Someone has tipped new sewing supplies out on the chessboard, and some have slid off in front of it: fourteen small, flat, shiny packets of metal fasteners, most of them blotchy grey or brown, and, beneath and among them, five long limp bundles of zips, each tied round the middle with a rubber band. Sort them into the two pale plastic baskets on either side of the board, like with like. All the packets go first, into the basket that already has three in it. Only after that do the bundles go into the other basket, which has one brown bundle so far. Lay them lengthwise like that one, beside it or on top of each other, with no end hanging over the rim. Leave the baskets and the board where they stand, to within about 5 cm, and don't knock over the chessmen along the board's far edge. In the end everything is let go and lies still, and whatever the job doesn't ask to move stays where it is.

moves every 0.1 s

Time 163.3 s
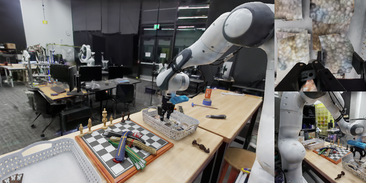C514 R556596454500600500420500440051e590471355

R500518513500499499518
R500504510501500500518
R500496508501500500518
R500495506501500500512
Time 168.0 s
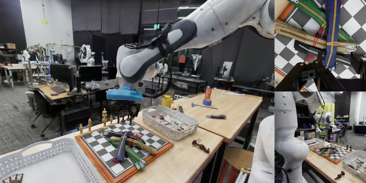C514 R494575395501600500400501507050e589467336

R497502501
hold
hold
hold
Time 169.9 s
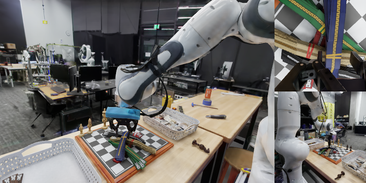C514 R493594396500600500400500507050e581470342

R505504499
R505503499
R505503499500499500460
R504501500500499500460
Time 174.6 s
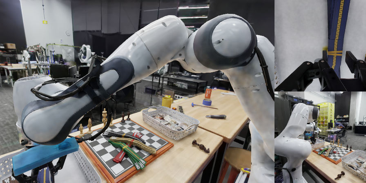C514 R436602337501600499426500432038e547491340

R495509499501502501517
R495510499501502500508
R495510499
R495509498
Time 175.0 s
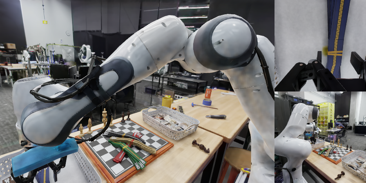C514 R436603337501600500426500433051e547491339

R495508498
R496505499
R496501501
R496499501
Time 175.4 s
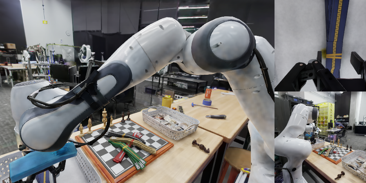C514 R435605337500600500425500434051e546492339

R497498501
hold
hold
R502500499
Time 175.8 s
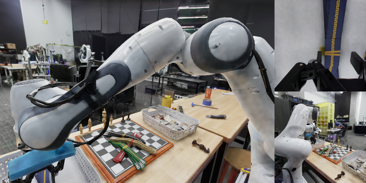C514 R435605337500600500425500434051e545493339

R502500499
R502500499
R502499499
R502499499
R502499499
R502499500
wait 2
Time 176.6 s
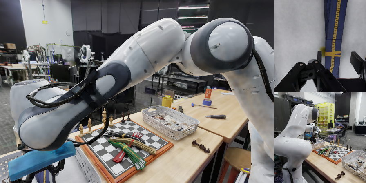C514 R435605337500600500425500434051e545492339

R501484500
R501469499
R506444505500499501500
R513423510500498501500
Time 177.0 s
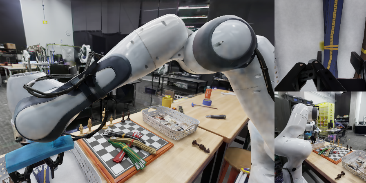C514 R434597338501600501425501434051e547490338

R531425528499494501500
R547434545499492500500
R562460561499489500500
R573483568499488500500
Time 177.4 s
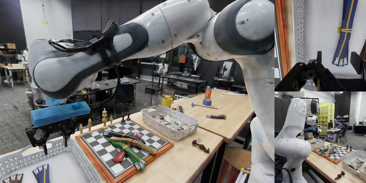C514 R442578352500600501430501429051e558481339

R578498569499487500500
R578503567499487501500
R575503566500487502500
R573501566500486503500
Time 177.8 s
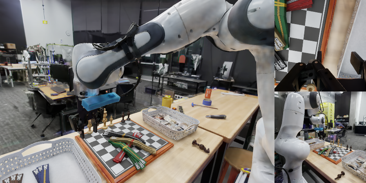C514 R462578375503600500439502420051e570474342

R572500565500487503500
R571499565501487504500
R566499562501489504500
R562500558501490504500
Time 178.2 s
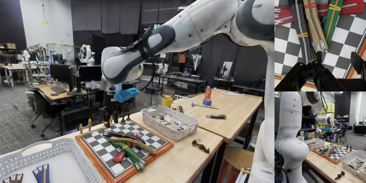C514 R482578397504600499449501414051e578471343

R550500545501493504500
R539501534501495504500
R524501517501497504500
R513501505501498504500
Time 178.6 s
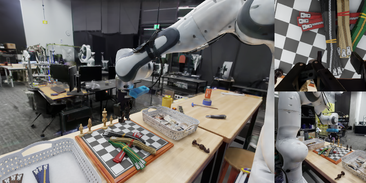C514 R492578409503600499453500412051e582470344

R506500499502498504500
R504500498502498504500
R504500498502499504500
R504500498502499504500
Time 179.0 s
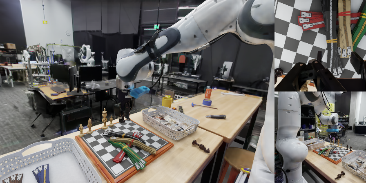C514 R492578409502600499453500411051e583470344

R505500497501499503500
R505500498
R504500500
R502500501
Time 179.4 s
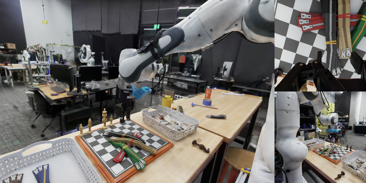C514 R494577408500600500454500411051e585469342

hold
R498501501
R498501501
R498501501
R498501501
R498501501
R498501501
R498501501
R498501501
R498501501
R498501501
R498501501
R498500501
R498500501
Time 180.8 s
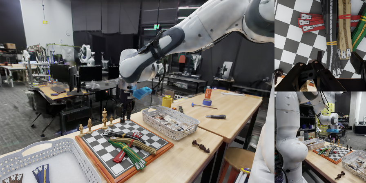C514 R494578408500600500454500411051e585469342

R498499501
hold
hold
hold
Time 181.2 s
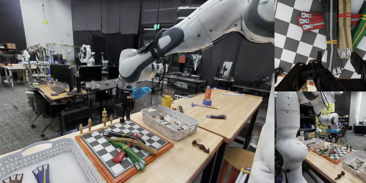C514 R493578409499600500454500411051e584469343

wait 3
R498510504496498501491
R494520509493495503491
R493529511491494504494
R493536512491493504500
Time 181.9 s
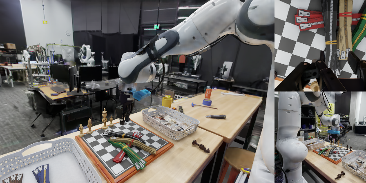C514 R493582409497600493458492410042e582470346

R493537509494495503500
R493535505497497502500
R494529501
R495525499
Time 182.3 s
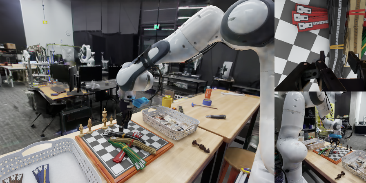C514 R492593411496599488460487409042e577474351

R496519499
R497517498
R498514498
R499511498
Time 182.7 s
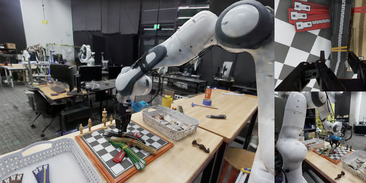C514 R491598411496599488460487409042e575475353

R500507498
R500504498
R501502498
R501502498
R501502498
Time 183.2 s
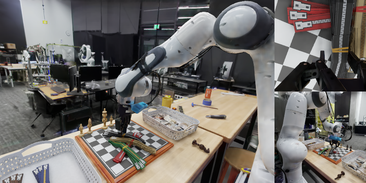C514 R490599411496599488461487409042e575476354

R501502498
R501502497
R502501497
R502500497
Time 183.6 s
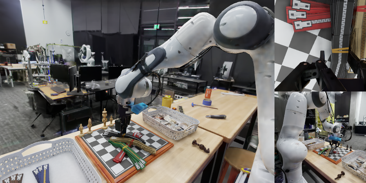C514 R490600410495599488461487409042e574476354

R502499498
R502497500
R502497500
R503497501
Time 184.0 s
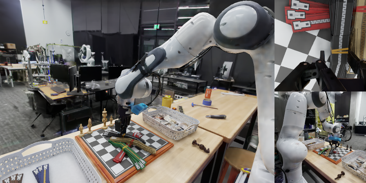C514 R490600410495599489461488409042e574476354

R502497500
R502497500
R501498499
hold
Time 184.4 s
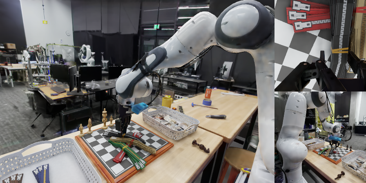C514 R490599410495599489461488409042e575475353

hold
hold
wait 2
R500500500500500500460
R500501500500500500460
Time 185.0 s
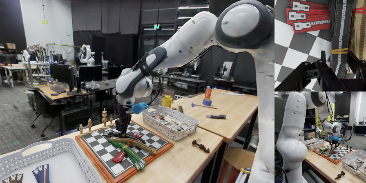C514 R491599410495599489461488409035e575475353

R500501500500500500461
R500500500500500500470
R500500500500500500473
R500500500500500500473
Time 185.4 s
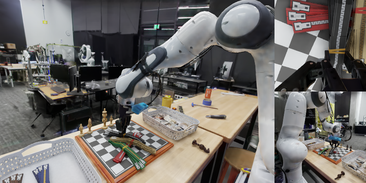C514 R491599410495599489461488409027e575475353

R500500500500500500473
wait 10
R500485500
R500470500
R500442499
R500419498
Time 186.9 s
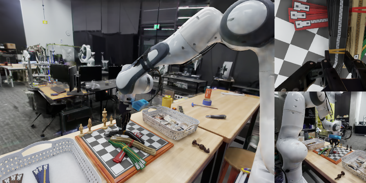C514 R490592410495599489462488408027e578473350

R491408488501505499490
R482407477502510498490
R467431456502514497490
R454456440503516495490
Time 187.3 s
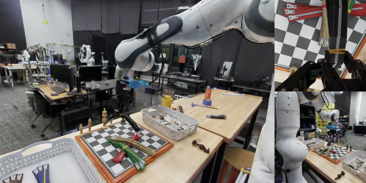C514 R485566401493599491455489412027e584469341

R446481432504518494490
R443496430504519494490
R442501433504520494490
R439502437505520494490
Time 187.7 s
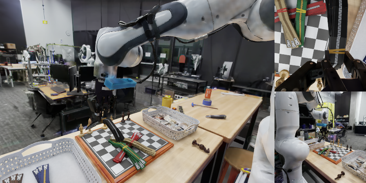C514 R470562376496600495440493420027e581469337

R436505439505519495490
R433507439504518495490
R438526445503515496490
R442544452502512496490
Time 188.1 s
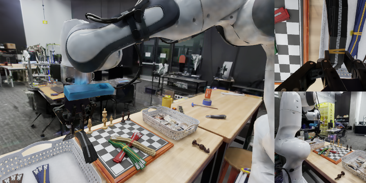C514 R454565354498600499429498430027e572473336

R457564472501508497490
R467577488501505498490
R476577502501504499490
R483573507501503500490
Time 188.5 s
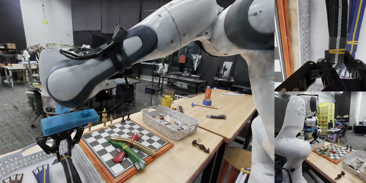C514 R447586347501600499427500432027e560479339

R487561507501503501490
R490551506502503501490
R492538505502503501490
R493529504503502501490
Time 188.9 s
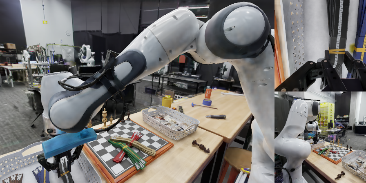C514 R446601348501600498426499433027e554485342

R493518504503502501524
R494510504502502501524
R494506504502502501524
R494504505502502501517
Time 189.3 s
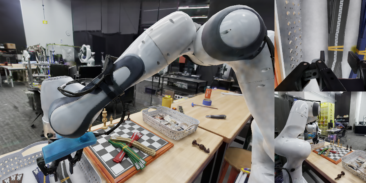C514 R446604348501600498426500432046e553486342

R495504505502502501509
R495504505502502501500
R495505504
R496505502
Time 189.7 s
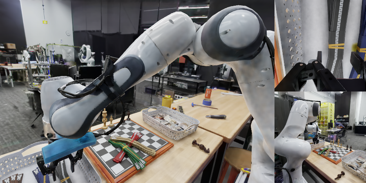C514 R445604349500600500425500433051e553486342

R497504501
R497502500
R497500500
R498498500
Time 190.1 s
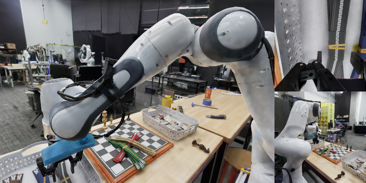C514 R445605349500600500425500434051e552486342

R498498500
hold
hold
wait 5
R501485500
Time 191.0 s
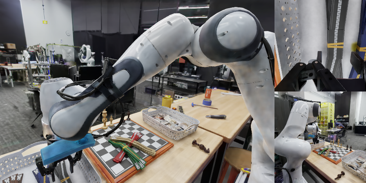C514 R444605349499600500425500434051e552486342

R501471500
R508446504500498499500
R516426507500496499500
R538425519499491499500
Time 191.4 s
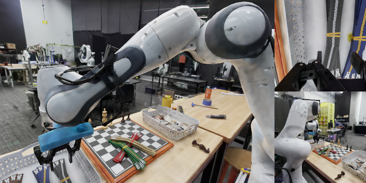C514 R444592351499600502426501433051e556483341

R558433530498488499500
R577457542498485499500
R589479547498483499500
R595494547498482499500
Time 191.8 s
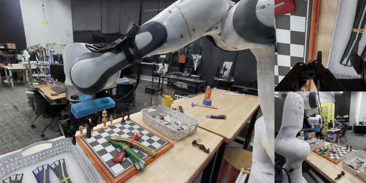C514 R459578366501600501436501423051e570474340

R595500546498481500500
R592501545499481501500
R590500544499482503500
R584499540500484503500
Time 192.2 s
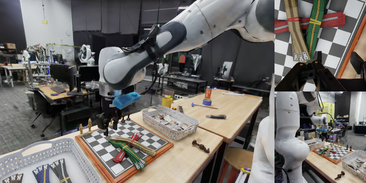C514 R483579383503600500450502413051e583468337

R579498537500486504500
R564498527500490504500
R551499519500493504500
R533499507500495504500
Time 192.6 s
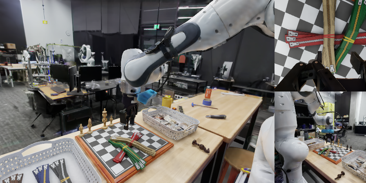C514 R501578395503600500458501409051e591466334

R519500499500497503500
R510501494500498503500
R506501494500498503500
R506501494500498503500
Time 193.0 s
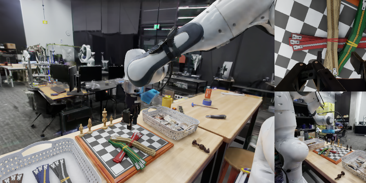C514 R503578395503600500459501409051e593466333

R505500494500498503500
R506500495500499503500
R505499497
R503499499
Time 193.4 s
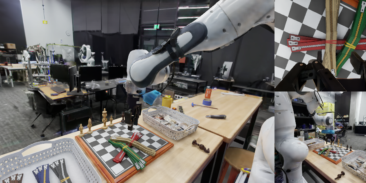C514 R505578394500600500460500408051e595465332

hold
hold
hold
R498501501
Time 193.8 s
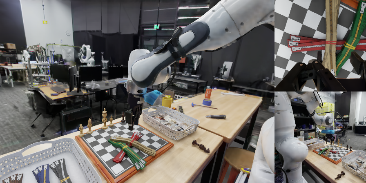C514 R505578394500600500460500408051e596465331

R498501501
R498501501
R498501501
R498501501
R498501501
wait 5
R498499501
hold
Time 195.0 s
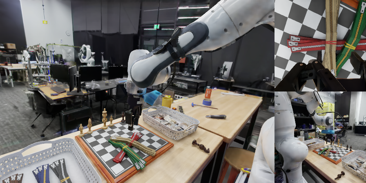C514 R505578394500600500460500408051e595465331

hold
hold
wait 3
R503512501500499499500
R504523502
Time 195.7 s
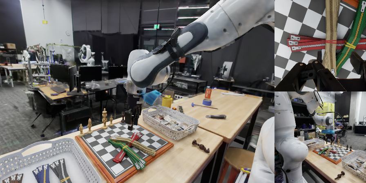C514 R504579394500600500460500408051e595465332

R504534502500498500500
R504541503
R505541502
R506538501
